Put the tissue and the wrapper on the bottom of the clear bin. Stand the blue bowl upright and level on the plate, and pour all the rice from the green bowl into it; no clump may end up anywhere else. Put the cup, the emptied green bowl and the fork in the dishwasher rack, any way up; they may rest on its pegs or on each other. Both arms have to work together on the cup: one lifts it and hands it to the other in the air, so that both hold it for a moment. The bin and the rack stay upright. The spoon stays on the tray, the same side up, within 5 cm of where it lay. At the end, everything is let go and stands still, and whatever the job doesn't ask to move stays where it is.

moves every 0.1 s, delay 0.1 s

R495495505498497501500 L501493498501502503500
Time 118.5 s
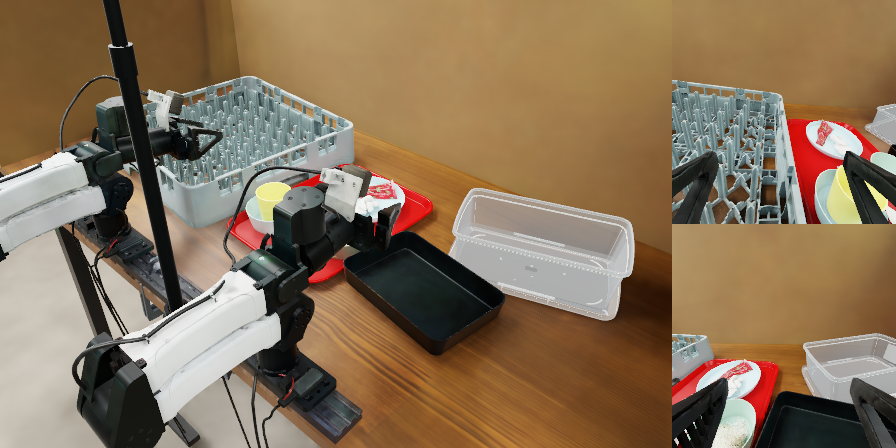C535 R515622443559498581581504441095 L433628520581505558558484420095

R491490510497494502500 L503486496501503506500
R484490520493490505500 L505484494501505509500
R479484525491487505500 L506476494504507509500
R476485529489486505500 L507480493504509510500
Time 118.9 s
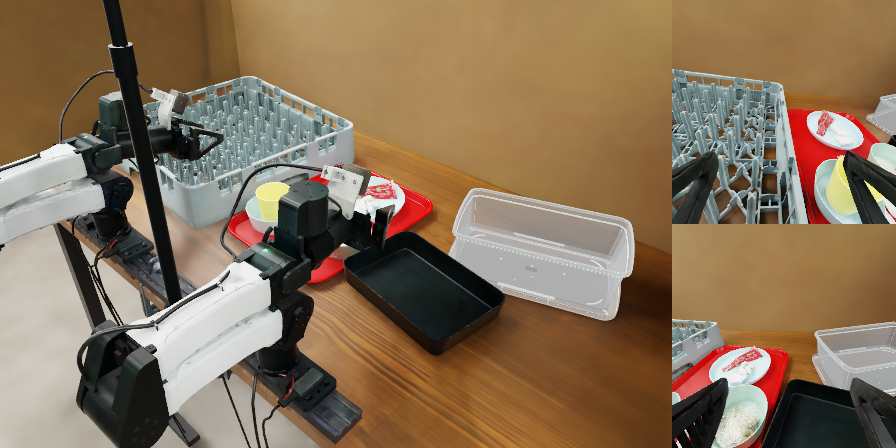C535 R511625448551510585585506448095 L433629520581515556558485420095

R477488529488486505500 L508482493504510511500
R476489530488486504500 L509481492504510511500
R476489531488487503500 L510480493504511511500
R475490531489487501500 L510479494504511510500
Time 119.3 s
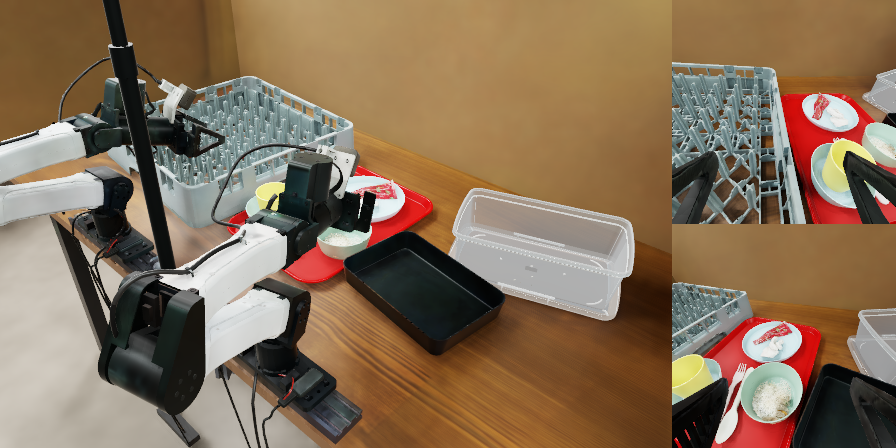C535 R502629458532531589593507464095 L435628518582528549553490416095

R475491531489487500500 L511480494504512509500
R474492530490488499500 L512480494504513509500
R473493530491488499500 L512480494504513509500
R472494529491488498500 L513479495504514508500
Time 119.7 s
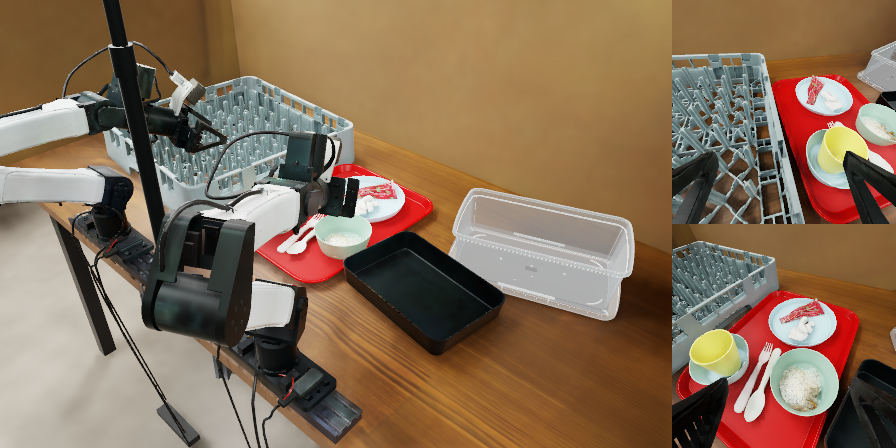C535 R491634468513551585598507481095 L437627517582543539545495411095

R472495528491488498500 L513480495503514507500
R471496527492488497500 L514480496503514507500
R470497527493489496500 L514480496503515506500
R481492520497493497500 L512481497504511503500
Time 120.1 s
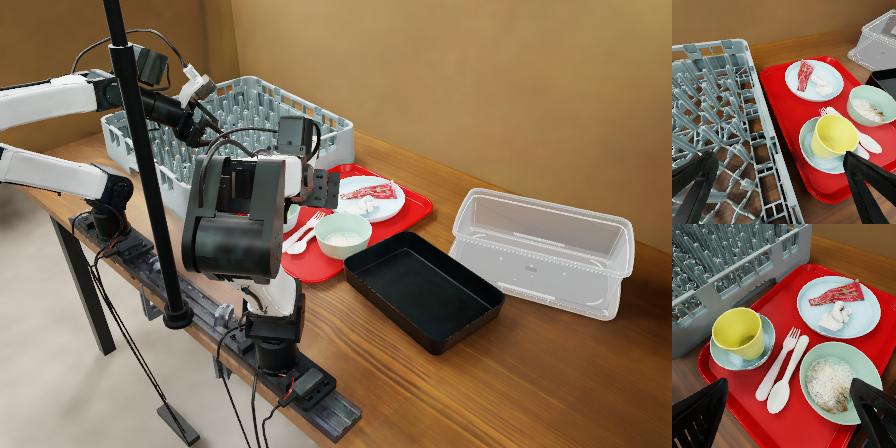C535 R480640475501565576600505494095 L440626516580554528535496407095

R483492518498494497500 L511481497504511502500
R483491517499494497500 L511483497502511502500
R480493518498493497500 L511481498503511501500
R487491515500495497500 L509482498504508500500
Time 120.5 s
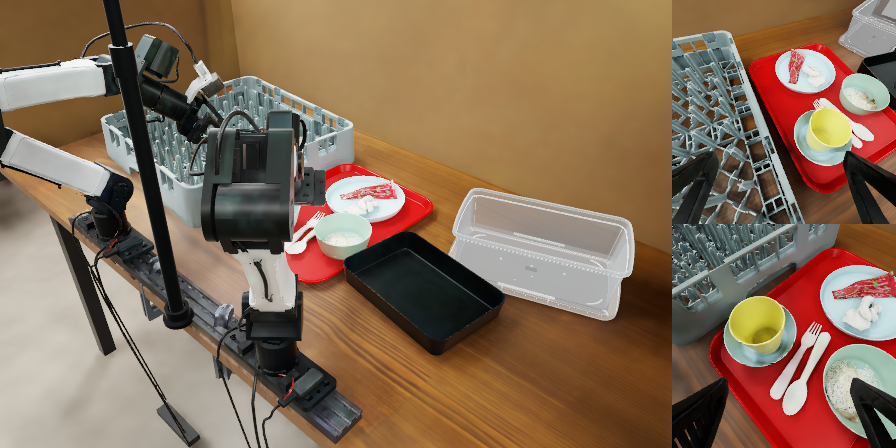C535 R475643478497570571600504500095 L442626516578559521529496404095

R489489515501496497500 L507485498504506499500
R489488514501496497500 L506483499504504497500
R489488514501496497500 L505484500503503497500
R491488514502497497500 L505485500503503497500
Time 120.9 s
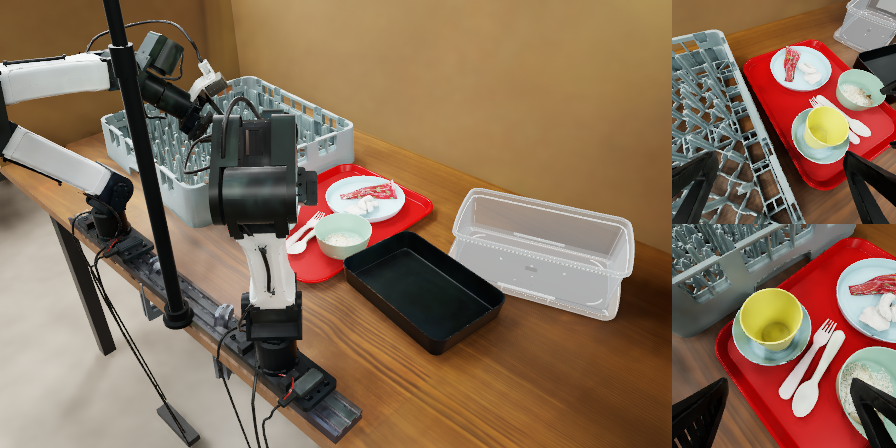C535 R470646479494574566600503506095 L443626515578560519526497403095

R492488514502497498500 L505485500503503497500
R492488513502497498500 L504488499503503498500
R491487513502497498500 L502493498501502499500
R490487513502497498500 L501497499
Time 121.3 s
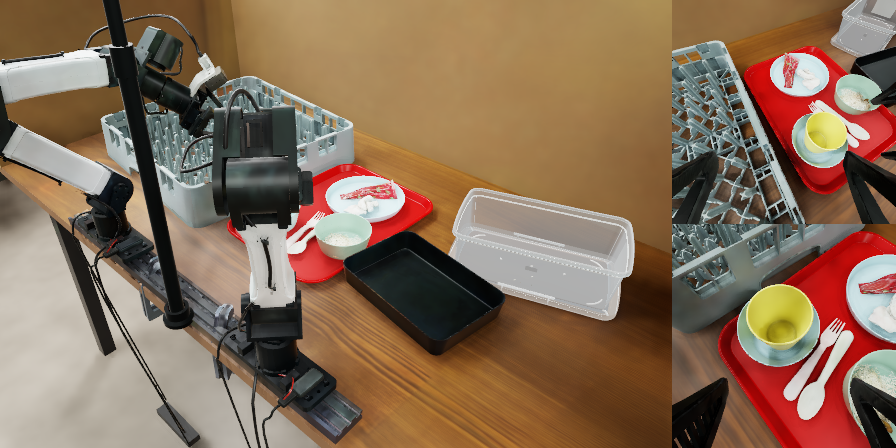C535 R468647480493576564600503508095 L444622515579558518523499403095

R493486513503498498500
R496485512504499498500
R498485511504499499500
R498484511504499499500
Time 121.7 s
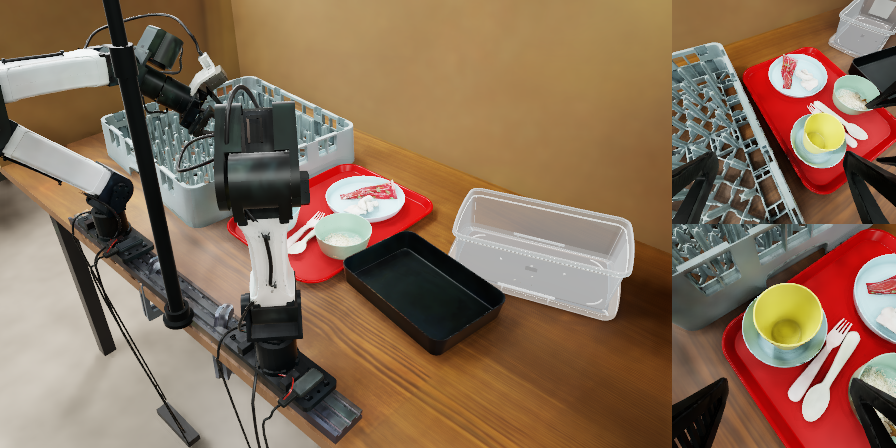C535 R467648481492577563600502509095 L444622515580558518523499403095

R498484511504499499500
R498484511505499499500
R498488509504499499500
R499493505
R500495504
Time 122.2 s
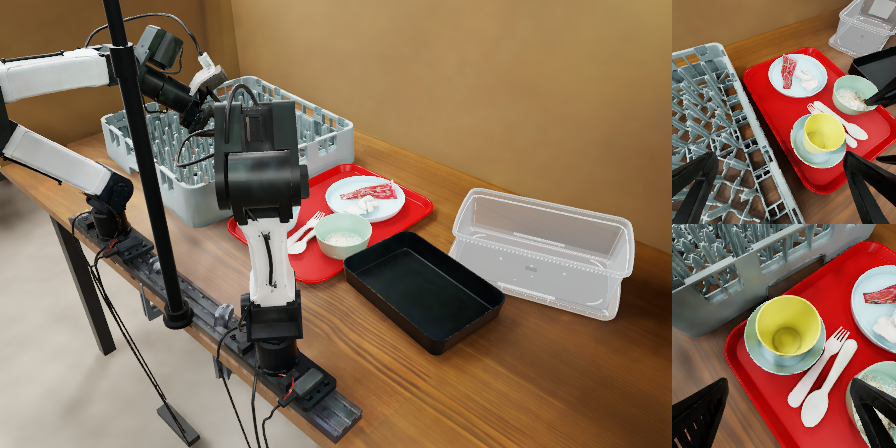C535 R466645483492575565599501510095 L444622515580558518523499403095

R500497502
hold
hold
R500505508
R499510516
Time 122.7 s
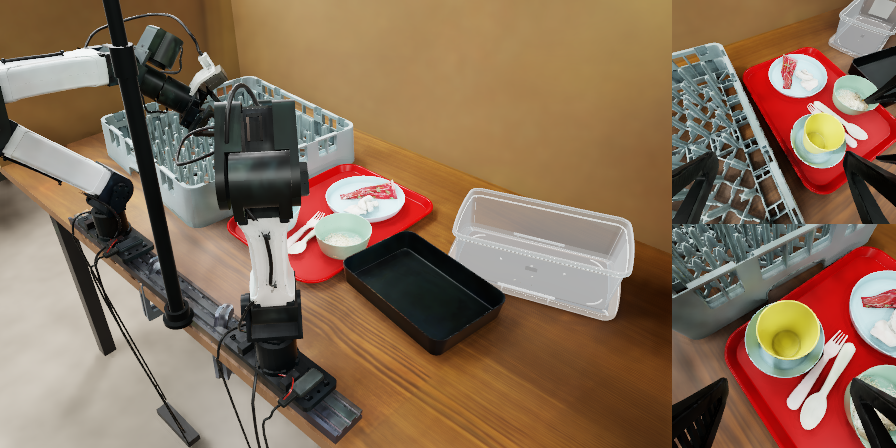C535 R466644484492574566599501510095 L444622515580558518523499403095

R499518521
R499522523
R500515515
R500514513
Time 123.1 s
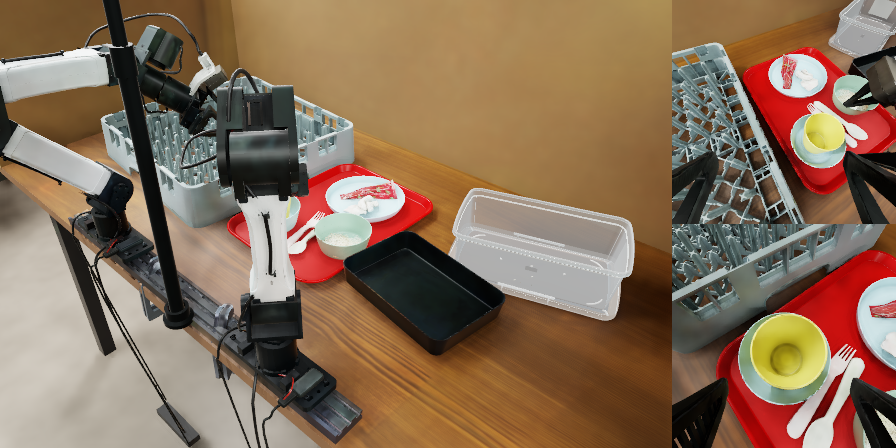C535 R466651491492575566599501511095 L444622515580558518523499403095

R500512514
R500515514
R501512507
R501510506
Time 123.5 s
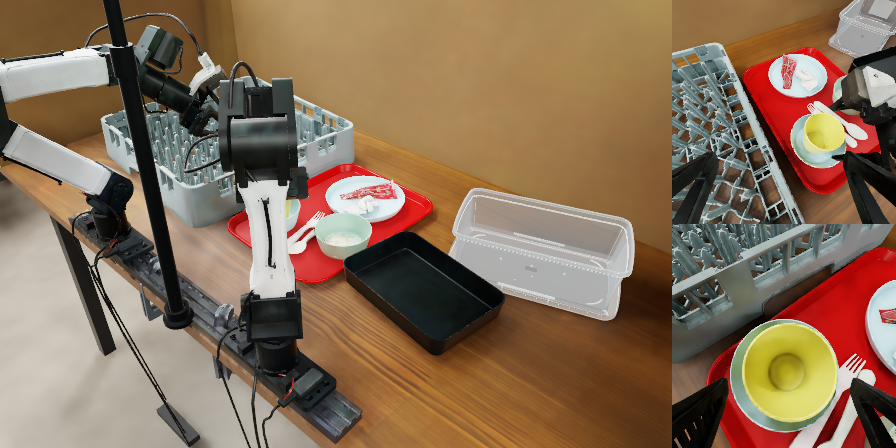C535 R465655495493575566599501511095 L444622515580558518523499403095

R501507508
R501508508
R501509506
R501508505
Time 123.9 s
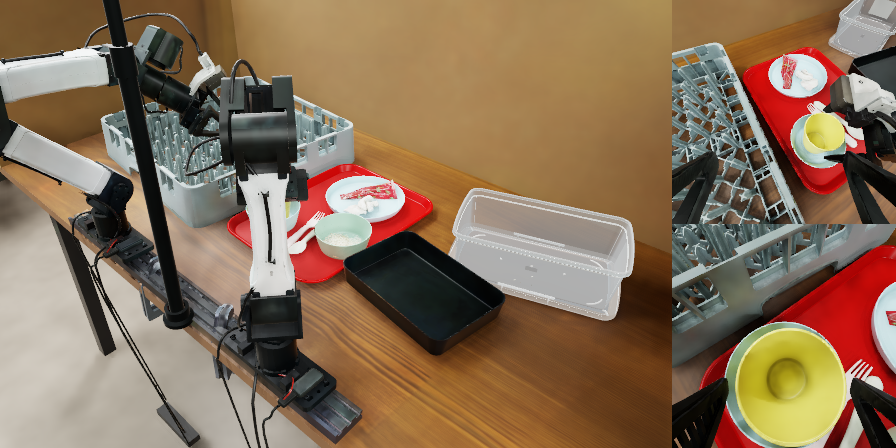C535 R465657498492575566599501511095 L444622515580558518523499403095

R501508505
R501508505
R501506504
R502504502
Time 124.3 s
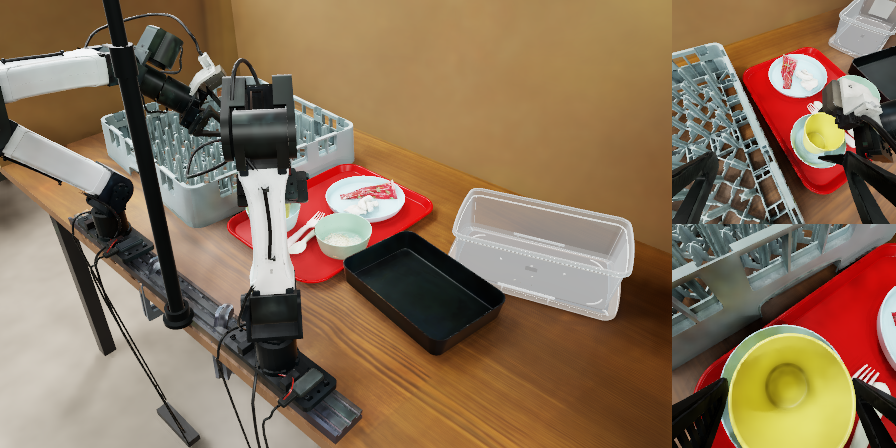C535 R465659500492575566599501511095 L444622515580558518523499403095

R502502501
R502501500500501500495
R502501500500501500495
R502502500499501500492
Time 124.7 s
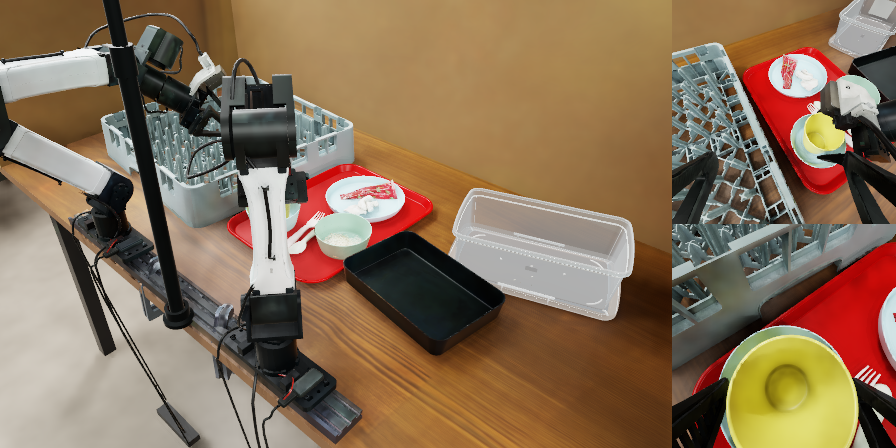C535 R465659500493575566599500511091 L444622515580558518523499403095

R502502500499501501492
R501502500499501501492
R501501499499500500492
R501501499500500500492
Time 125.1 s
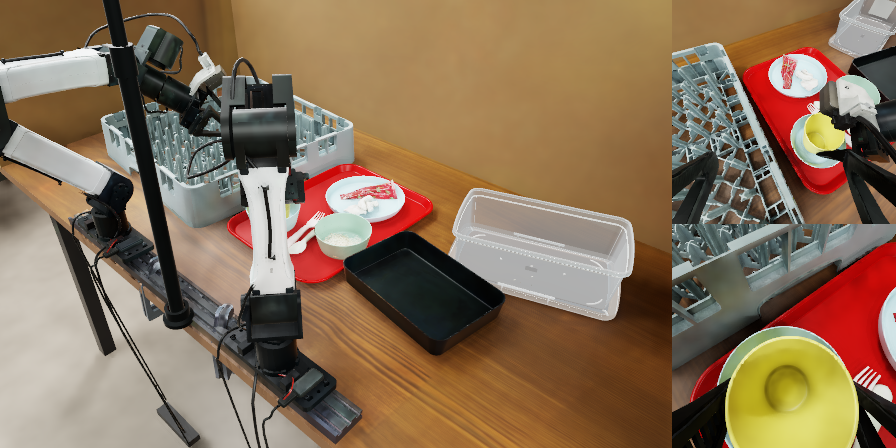C535 R465659500493575566599500511080 L444622515580558518523499403095

R501501499500500500492
R500501499500500501492
R500501499500500501495
R499501499500500501495
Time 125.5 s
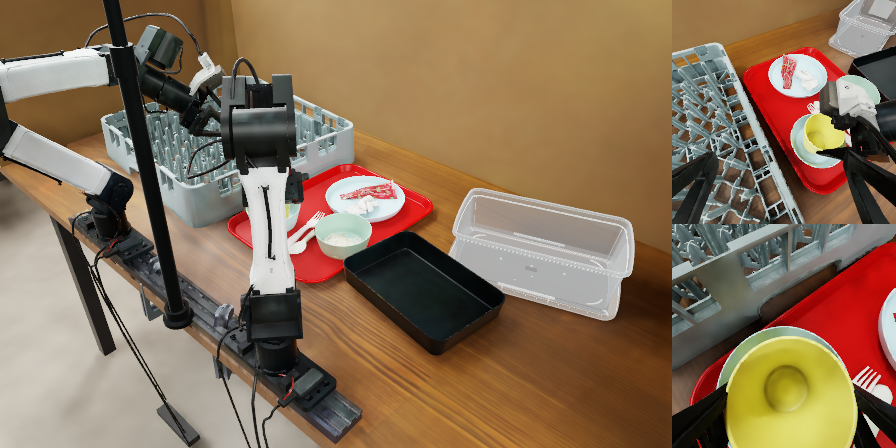C535 R465659500493575566599500511076 L444622515580558518523499403095

R500501499500500500506
hold
hold
hold
R500501499
R500502498
R500501498
R500502498
R500502498
R500502498
R500502498
R500502498
R500502498
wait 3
R500486500501500501500
R500471500503500501500
R499460502505500501500
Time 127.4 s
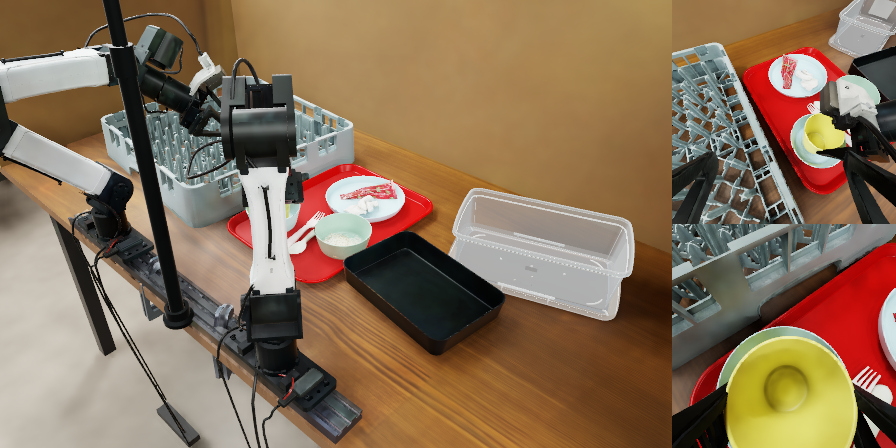C535 R465659499493575565599500511076 L444622515580558518523499403095

R499446507508500501500
R499436511510500501500
R499430513511500501500
R500432511510497501500 L503500495501503497500
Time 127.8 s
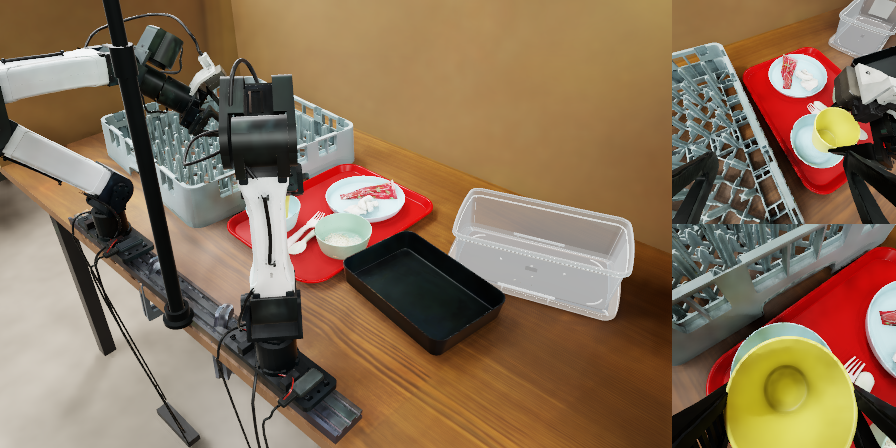C535 R465651497493576565599500511076 L444622515580558518523499403095

R502437506507494500500 L506499491502506495500
R505450502506487500500 L511504483501511492500
R506458500506482500500 L515514474499515491500
R505466496506477499500 L519525467497520491500
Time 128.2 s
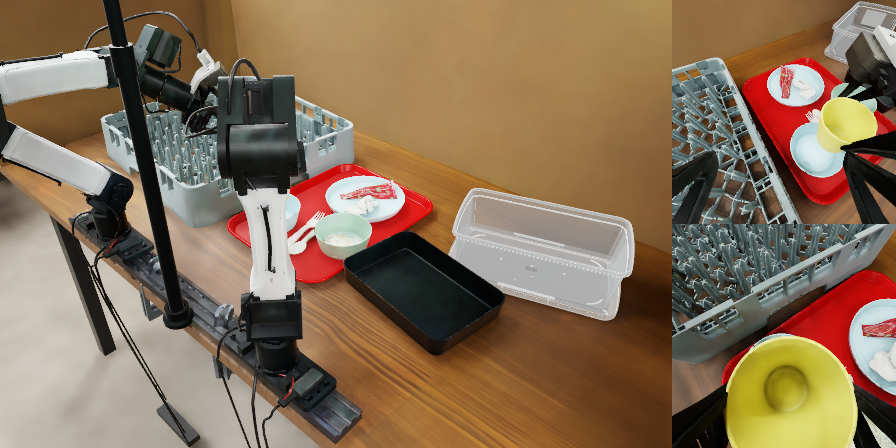C535 R468640495488576563598501517076 L447620513585551515517501401095

R503468495506473499500 L521530463495522492500
R502471495506471500500 L522530461495523491500
R501473496506470501500 L521529459495524491500
R500472496507469501500 L519528459495524491500
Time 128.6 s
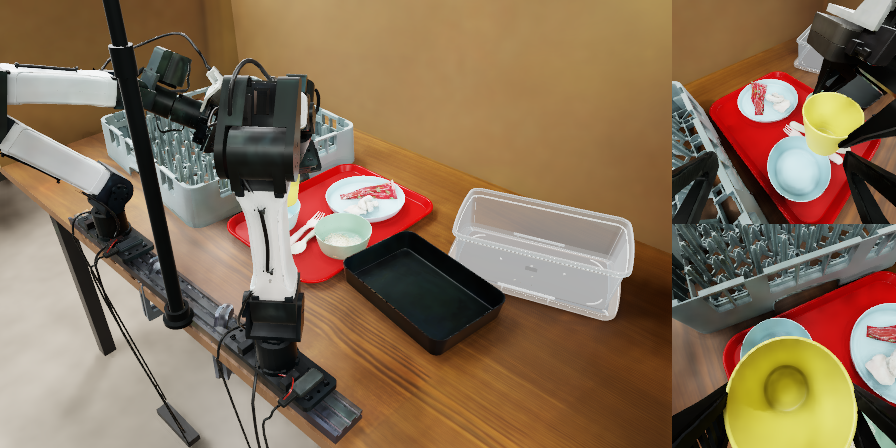C535 R471639491476579556593503536076 L455625506591540498498501400095

R501471496508468501500 L517528458494524492500
R502471496509468501500 L517528460494521494500
R502471495510469501500 L518527462494519495500
R499475501510476501500 L520524468494513498500
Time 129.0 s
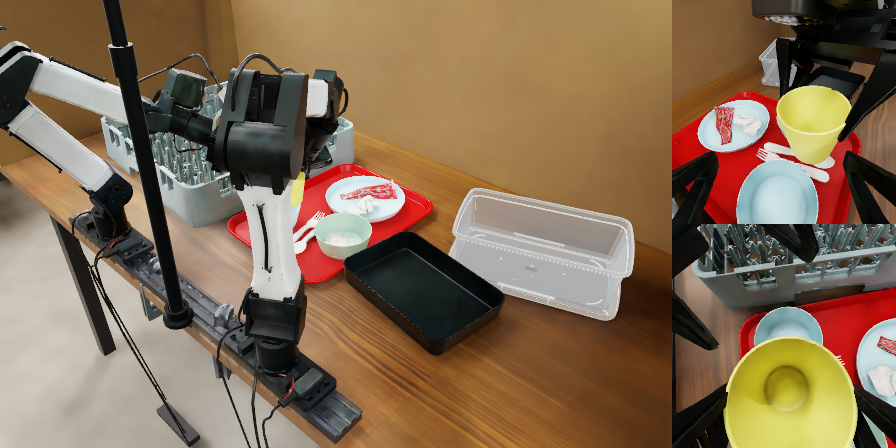C535 R474635485458579544579507561076 L465631495593526475473505404095

R497478506511484501500 L518522475494508501500
R496482508509490501500 L515518481494504503500
R497484507506495501500 L508515490496501503500
R499485507505497501500 L507513493497499503500
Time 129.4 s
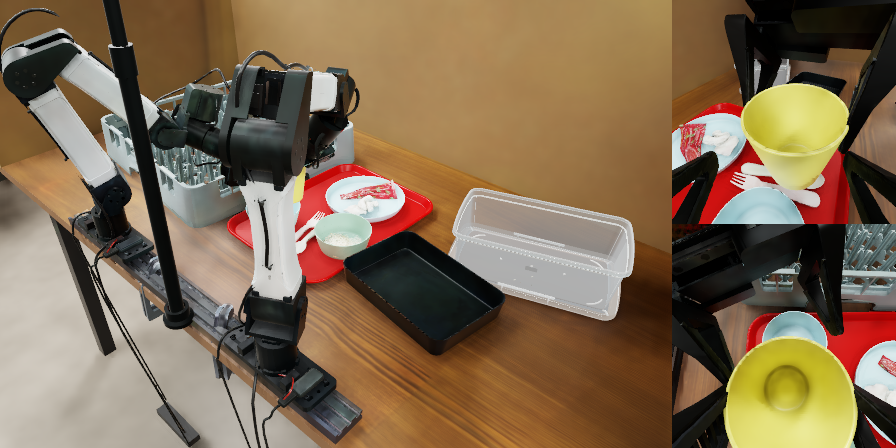C535 R474633485453577543571504570076 L471634489591524467465502406095

R499486506504498501500 L508510495
R499489505503498501500 L508510494498499502500
R500494502 L508508496
R500497501 L508506497
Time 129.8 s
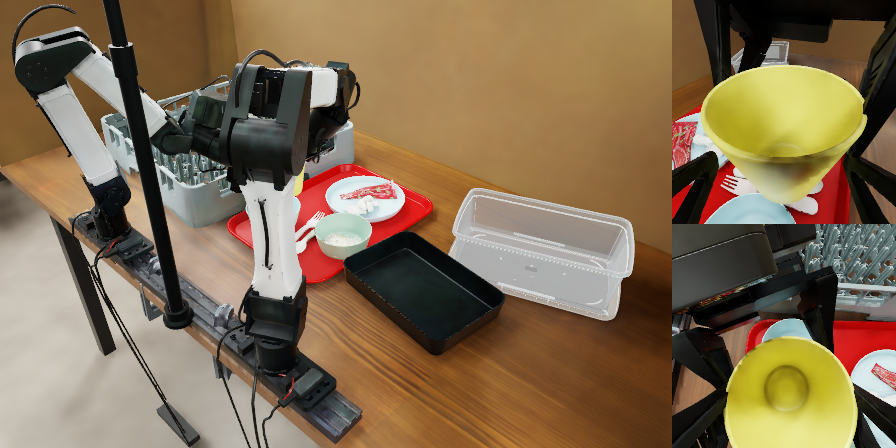C535 R473629486451575545569502572076 L474638487591525466465500406095

L508505497
L508503497
L508502497
L505501499
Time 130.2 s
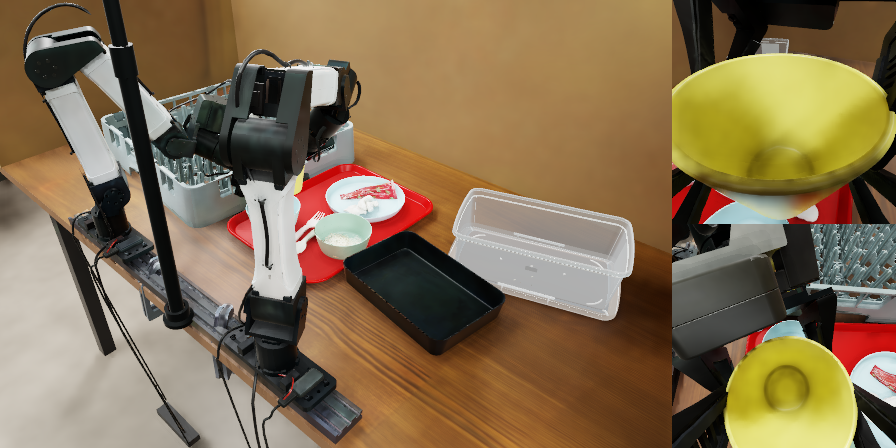C535 R474629486451575545569502572076 L477639485590526466465499406095

L503501500
L502500500500500500495
L502500499500500500495
L501499499500500500492
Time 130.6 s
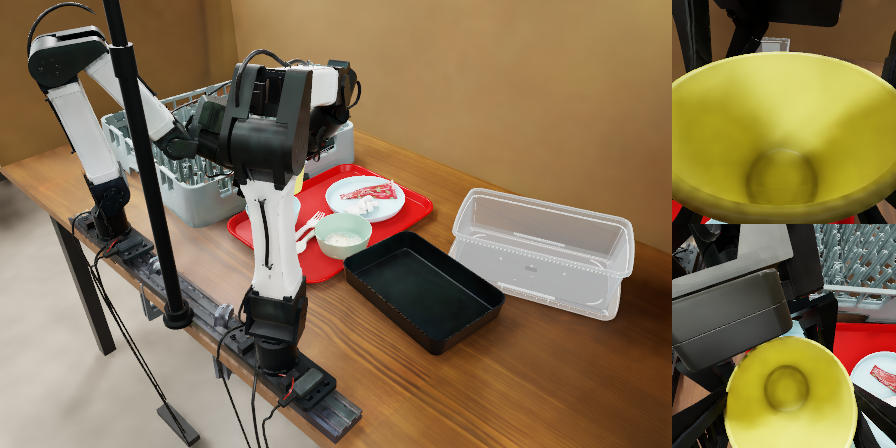C535 R474629486451575545569502572076 L477639486591526467466499406092

L500501499500500501492
L500501499500500501492
L500500499500500500492
L501499500500500500492
